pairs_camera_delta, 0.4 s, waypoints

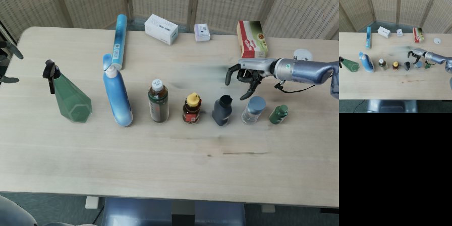R 206 -71 828, -72 66 22, -48 -69 55, 63, tips -45 82 122, -60 136 133, -60 81 85, -71 68 75, -75 71 47. L -420 -123 730, 69 22 69, -4 -94 34, 60, tips -10 83 128, 3 135 140, 8 93 80, 28 73 79, 50 83 86. Camera 848, 0 -46 -89

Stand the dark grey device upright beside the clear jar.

R: position x=+13 y=-8 z=-3 rotation rx=-0.3 ry=+0.0 rz=-0.3 grip=+8 thumb thumb_x=+0 thumb_y=+0 thumb_z=+0 index index_x=+0 index_y=+0 index_z=+0 | L: position x=+0 y=+0 z=+0 rotation rx=+0.0 ry=+0.1 rz=-0.1 grip=+4 thumb thumb_x=+0 thumb_y=+1 thumb_z=+0 index index_x=+0 index_y=+0 index_z=+0 middle middle_x=+0 middle_y=+0 middle_z=+0
